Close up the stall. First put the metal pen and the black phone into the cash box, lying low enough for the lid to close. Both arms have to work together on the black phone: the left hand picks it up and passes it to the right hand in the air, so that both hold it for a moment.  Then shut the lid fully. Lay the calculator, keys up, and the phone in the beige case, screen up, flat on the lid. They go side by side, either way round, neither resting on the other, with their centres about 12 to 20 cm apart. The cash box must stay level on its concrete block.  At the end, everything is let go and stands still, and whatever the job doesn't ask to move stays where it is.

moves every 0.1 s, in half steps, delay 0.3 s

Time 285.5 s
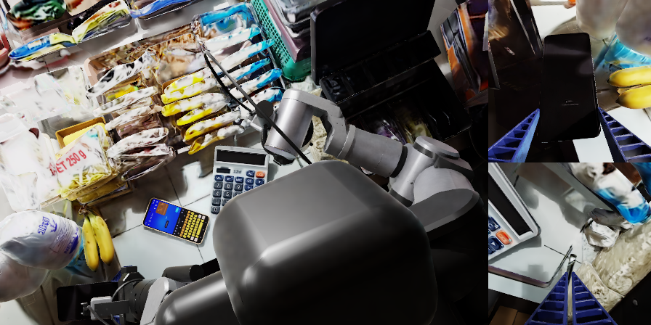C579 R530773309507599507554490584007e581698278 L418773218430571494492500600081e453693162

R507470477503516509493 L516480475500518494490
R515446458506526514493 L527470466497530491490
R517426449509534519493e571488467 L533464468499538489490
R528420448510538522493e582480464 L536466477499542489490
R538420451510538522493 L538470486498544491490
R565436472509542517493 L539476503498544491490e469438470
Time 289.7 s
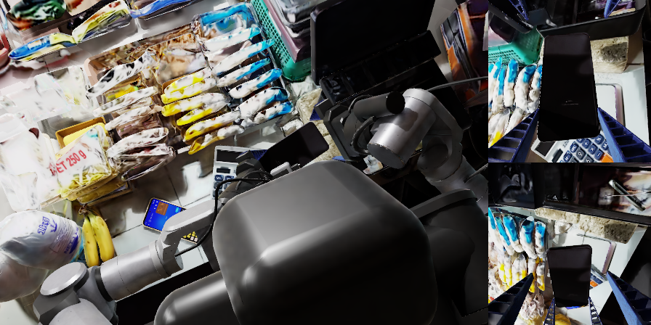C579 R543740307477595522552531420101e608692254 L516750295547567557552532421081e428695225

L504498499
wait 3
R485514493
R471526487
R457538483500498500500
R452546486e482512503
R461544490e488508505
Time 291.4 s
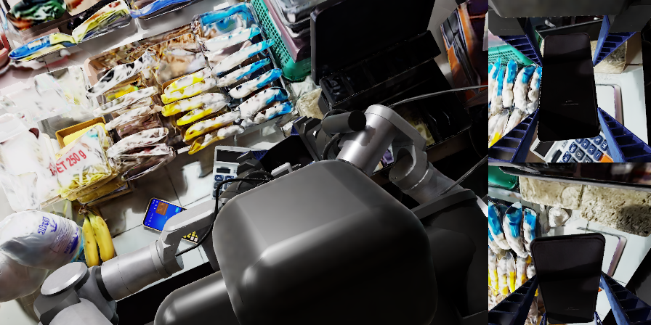C579 R532753305478595522553531421082e602696254 L517750295547567557552531420081e428695225

R500500500500500500460
hold
hold
hold
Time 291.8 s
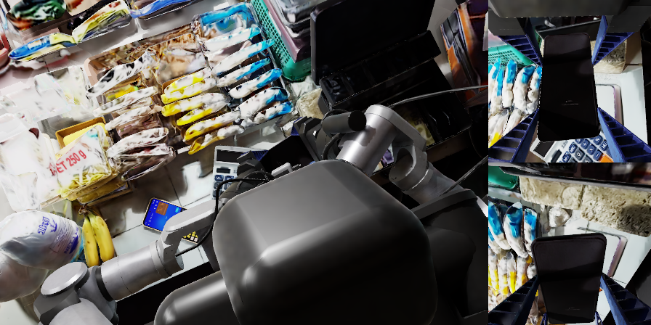C579 R532753305478595522553531421081e602696254 L517750295547567557552531420081e428695225

hold
L498500499500500500523
L498500499500500500524
L498500499500500500519
L496504499
L498504499
hold
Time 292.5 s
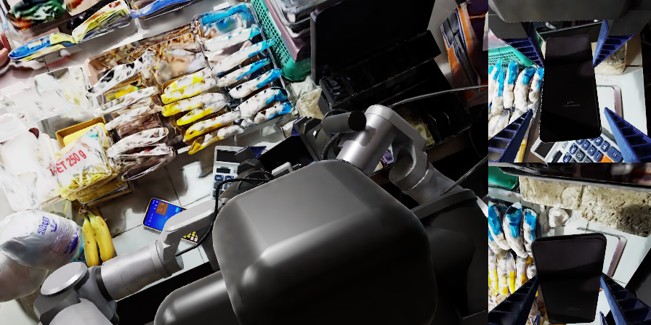C579 R532753305478595522553531421081e602696254 L517750295548567557552531420101e427695225

hold
R520494504500504500490 L477500485
R539490508500508500490 L452498471
R573480516502512501490 L423508464497494497492
R595474518502516501490 L407514464493488494492
R613476526499518496490 L400538487488476492469
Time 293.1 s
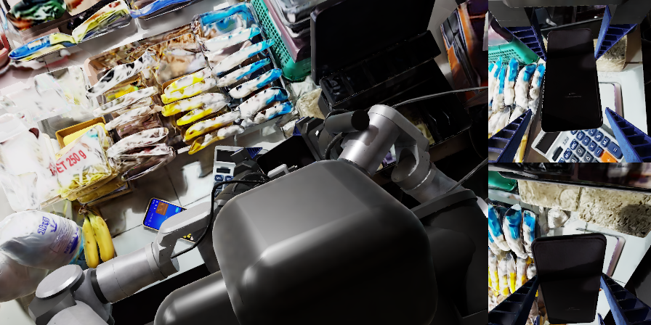C579 R534753305478595522551530420081e604695252 L514750293547567557552531420103e425694222

R617478527495516496490 L406554507483466488473
R621486534492512493490 L408570527480458490460
R625494536488508490490 L414576535478456489468e518520482
R623500537486504492490 L424574538479458485460e523522494
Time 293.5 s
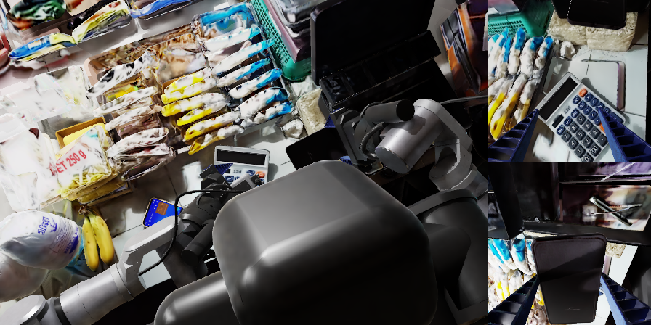C579 R553748308480595523543529414081e614687247 L495755289544568558563523426077e415689212

R624504537482504490490e518472537 L424572538481458488468
R624506539480504490490e512474550 L442554526486468492471
R617504541482502490490 L463536518490478493484
R608516537484502491490 L483516509495490496500
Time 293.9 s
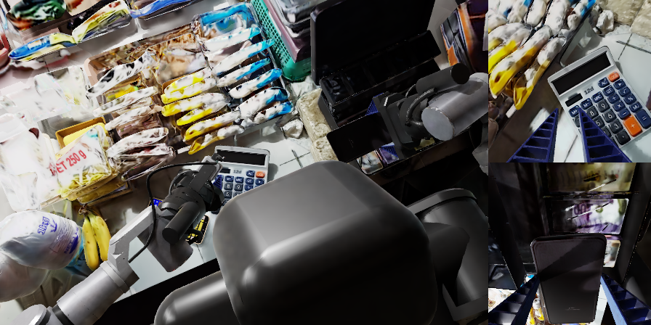C579 R578748314486598513541518411081e621678250 L478770295532574559584506446023e417691209

R597526533485504493490 L496502507
R566544522489502495490
R545556516495502496490
R525556507
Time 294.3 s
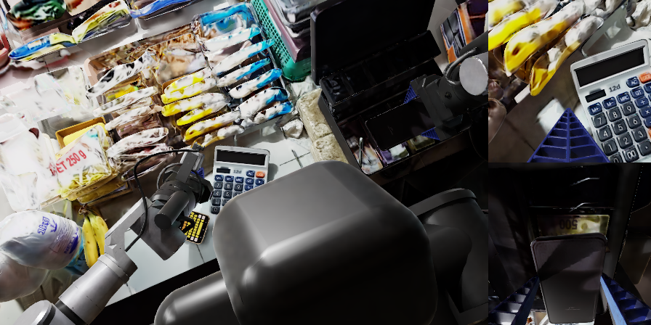C579 R601750322492600501541504409081e623673260 L472777298528577558590500457000e419692210

R517550505
R505530504
R502512501
R499502502500500500516
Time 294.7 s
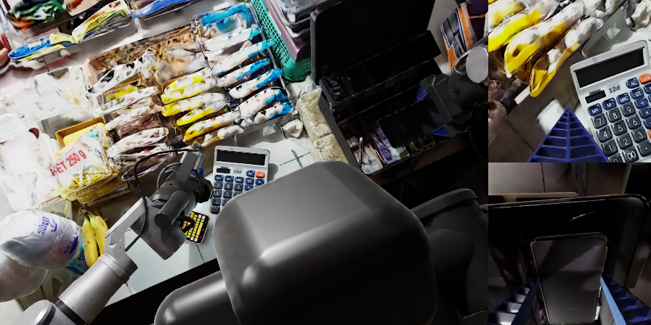C579 R609761325494600498541500409081e620675266 L472776299528576558590500457000e419692210

R500500500500500500516
R500496500500500500514
R502496501
R498468501504500501500
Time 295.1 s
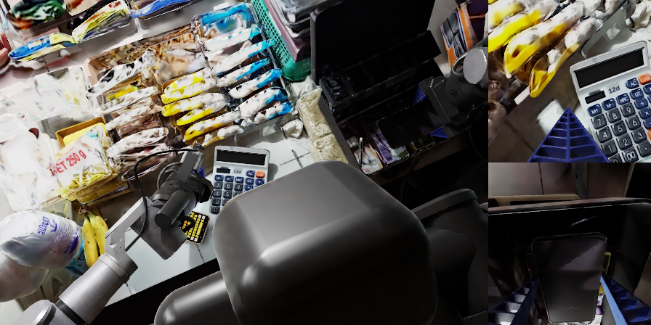C579 R610764325494600498540500408087e619676267 L472776299528576558590500457000e419692211

R493442502510500503500
R476406516519498506500
R460384523525500507500
R437380544529498507500
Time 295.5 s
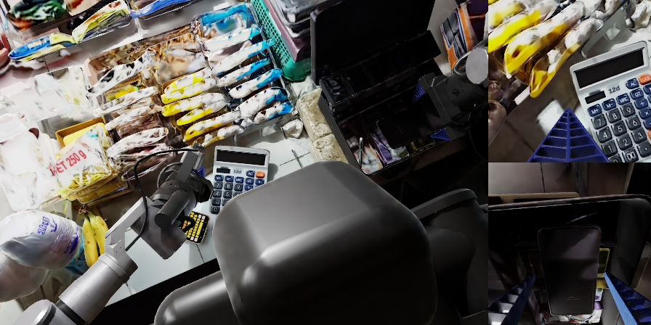C579 R609760325493600500540503408096e620675265 L472776299528576558590500457000e419692211

R419390555529498507500
R405396565529498509500
R402398569529498509500
R401398571529498509500
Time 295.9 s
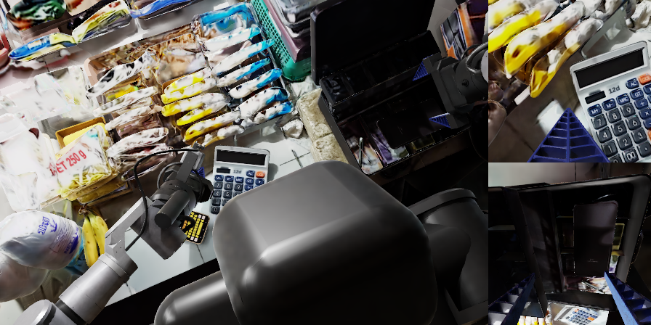C579 R599738332487598517538521410096e625670260 L472776299528576558590500457000e419692211

R404398569529498507500
R400406574529498507500
R399414580531498509500
R413458587527498508500
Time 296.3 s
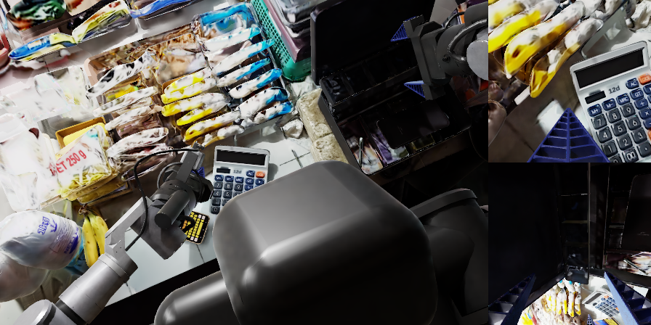C579 R579717346481591536536541416096e623670267 L472776299528576558590500457000e419692211

R431498592521498506500
R454544570509500505500
R472566550
R484566533
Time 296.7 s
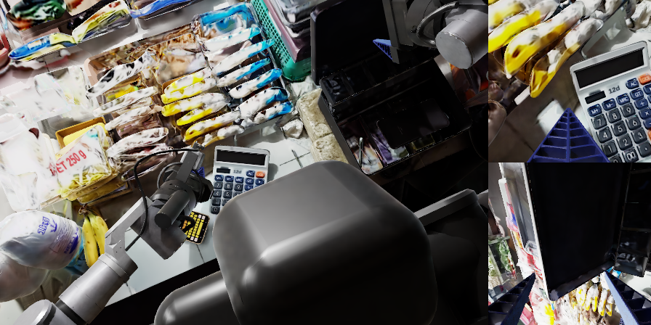C579 R560704364476580554533559427096e617670278 L472776299528576558590500457000e419692211

R488552528
R493528515
R499510504
hold
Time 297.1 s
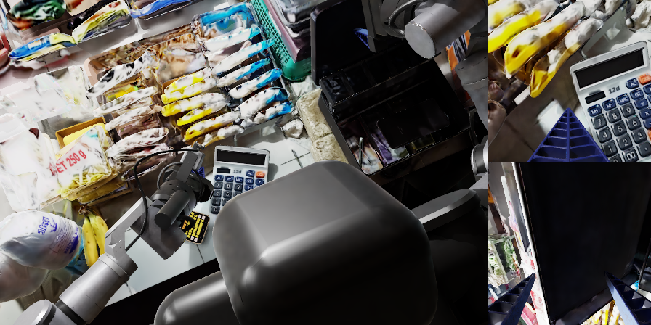C579 R555715374474579556532562428096e611675283 L472776299528576558590500457000e419692211

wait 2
R504504493501500498493 L503518505
R507506485501500498493 L507536511
R513488471500500500487 L511550514
R518470462498500499491 L510556516
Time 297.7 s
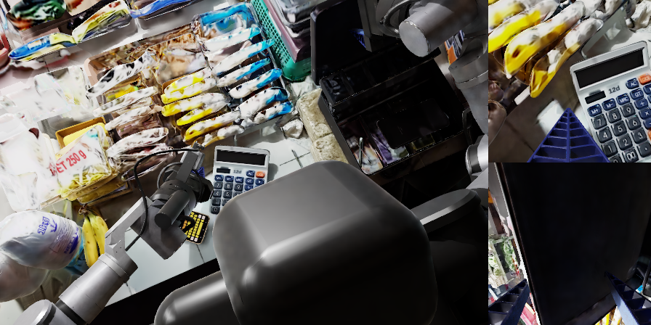C579 R554718375475579556532562428095e610676283 L472777299528576558590500457000e420693211

R526460443498500499481 L514540510499502502500
R531454432502500501485 L517522505499504502500
R538458415502498499479 L530506503500510500500
R543462404502496499486 L537500501500514500500
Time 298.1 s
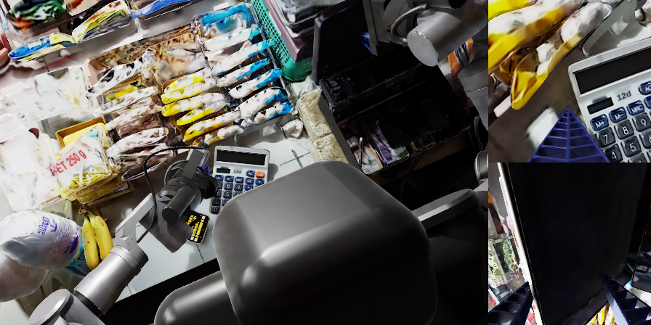C579 R557714368475579556533561428079e614675278 L474786302528576558590500457000e425696215

R547476391502492501484 L546498501500516500500
R550488383504488501491 L546498501500518500500
R550516383504486501494 L542498500500516500500
R548536389504486501500 L538498499502514501500
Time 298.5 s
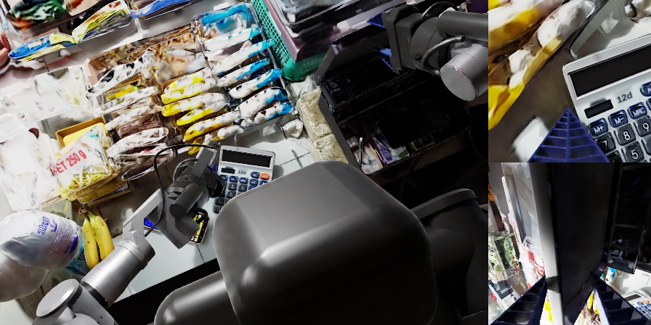C579 R564706351473578556534563430054e621673262 L480788303531577556587500451000e427697219

R546558397503488503500 L509478498500504500500
R543572404503488503500 L477458501500492500500
R539586413501490502500 L443438483500482500500
R537598419501492504500 L428430453499478498500
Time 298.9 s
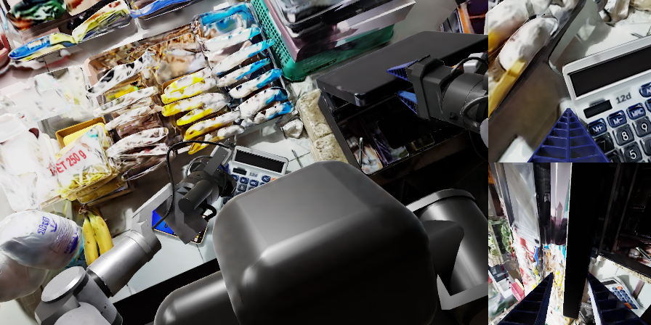C579 R573711327465576555542565437047e620676233 L488787303537577553582500443000e427696222

R528596435501494504500 L416430431498474499500
R523590451501496504500 L414428424500474500500e458468383
R514572469 L412434417500474500500e463456380
R511562476499500504500 L403440419500472500500
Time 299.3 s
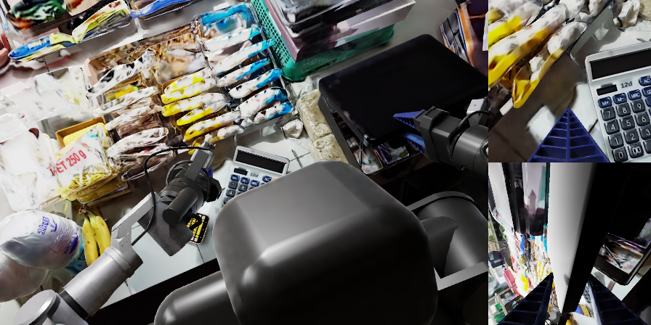C579 R581728310459573554547568443047e609677211 L475775297529577556589500454000e419691211

R508552481501500502500e498496493 L401446420498474499500
R507548483503502505500e502494494 L398448421498474499500
R509528476 L397452425500474500500
R511510470 L396458423500474500500e488402421
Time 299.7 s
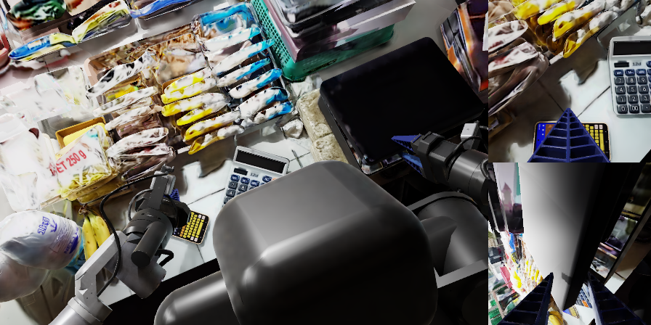C579 R584743304456572554547569445047e603679206 L455762281517578560596500473000e410680189

R514492469 L408466433498478501500e496412436
R519486466e509462478 L420470440498480501500
R513490479e515466486 L446478459500486500500
R503498490 L465488471498492499500
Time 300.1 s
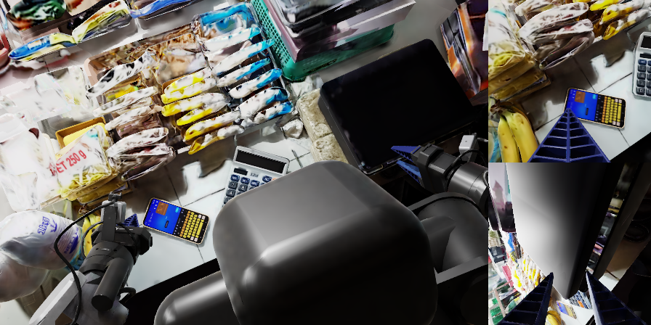C579 R585748299455570555545571446047e602677204 L433753266505578562600500492000e405662174

R496500499 L485492487
L497496495
L504500499
L502500499
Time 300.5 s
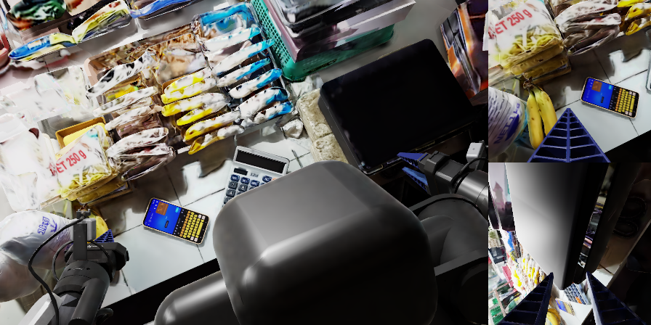C579 R588746296455571555545571445047e604673201 L422749258499579562600500502000e405651168

hold
R487496496500490494500
R475494493497482489500
R453488488497470482500
R438484485497458476500
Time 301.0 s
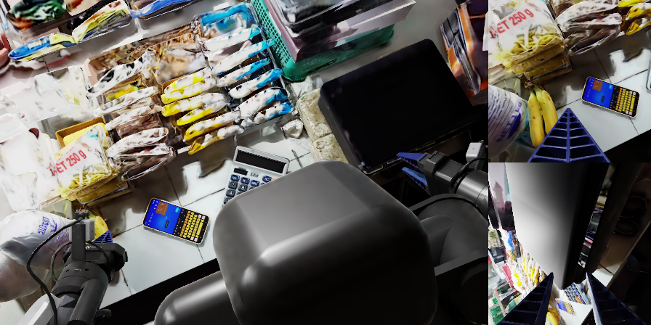C579 R587746295455571554546570446047e604672202 L422748258499579561600500502000e405650168

R420480482495448474500e551478538
R414478480495444469500
R403482483498440470500
R393486487502438473500
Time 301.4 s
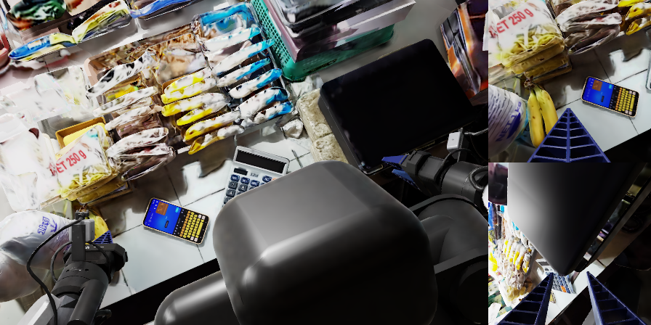C579 R578744293455579541568560458047e610669206 L422748258499579561600500502000e405650168

R380500491508438480500
R370508494513436485500
R361524498517438493500
R355534504521440500500
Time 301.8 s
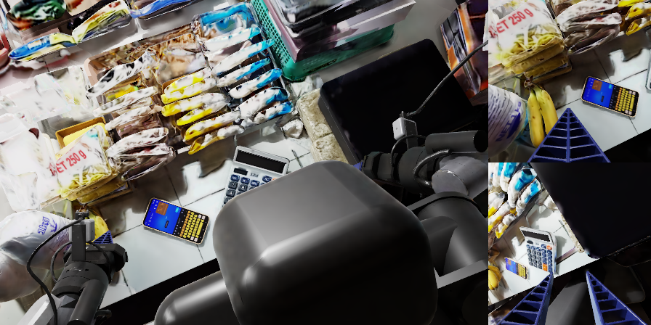C579 R559742289461589522591542491047e618673222 L422748258499579561600500502000e405650168

R356542500518442501500
R357542503519444499500
R358544499521444500500
R360546493522444503500
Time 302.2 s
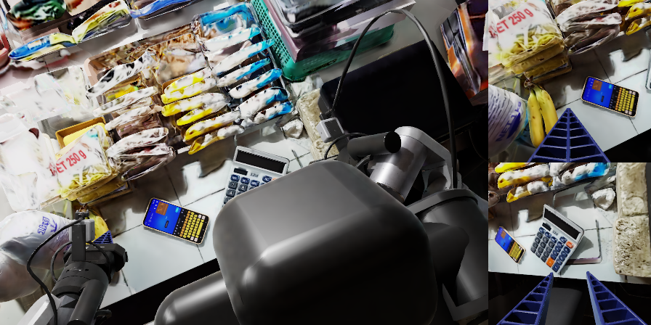C579 R531748289458589516586534537047e612688245 L422748258499579561600500502000e405650168

R366550481522450504509
R368552473524454505509
R373556456525458507517
R380558447524464509513
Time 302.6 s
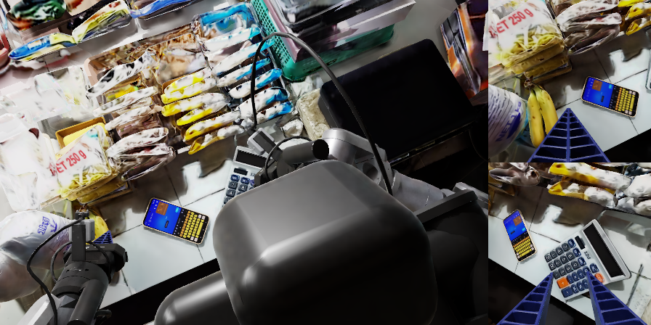C579 R502757289451586512564526573048e594700258 L422748258499579561600500502000e405650168

R387562432524468511522
R390560427525470516517
R407556426521476515521
R422552433517480512514
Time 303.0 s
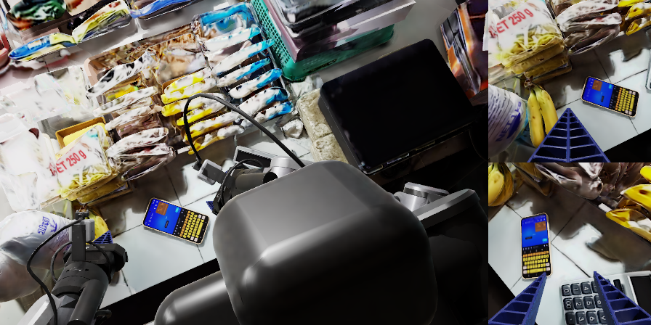C579 R475768280441580513538514591069e578705259 L422748258499579561600500502000e405650168

R445540452513486506512e456502499
R466528469510490503506e469500514
R482512490506494502500
R495504494
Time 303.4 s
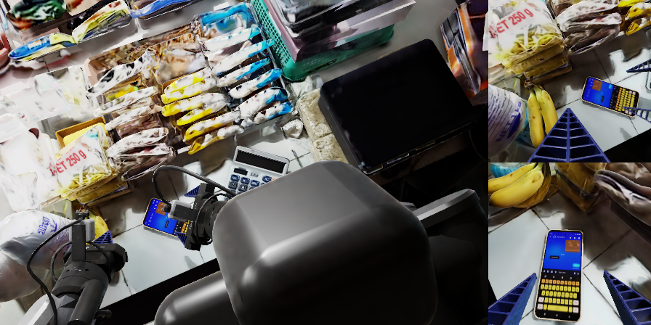C579 R456777267431571514522503598094e567707252 L422748258499579561600500502000e405650168

hold
hold
hold
R497522503
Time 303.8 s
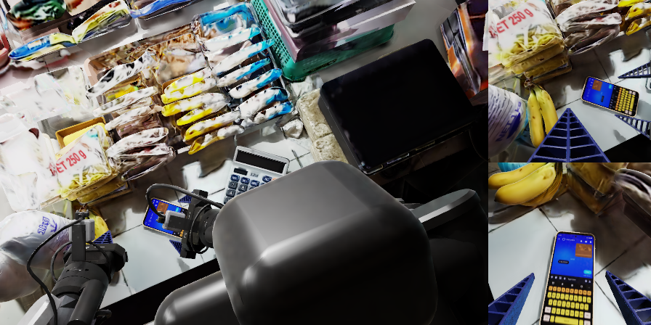C579 R453780264430570513519500598098e563707254 L422748258499579561600500502000e405650168

R497544503501500502500
R501552504
R503548503e481498509
R503528503e487498515
R501512502
R500504500501498498460
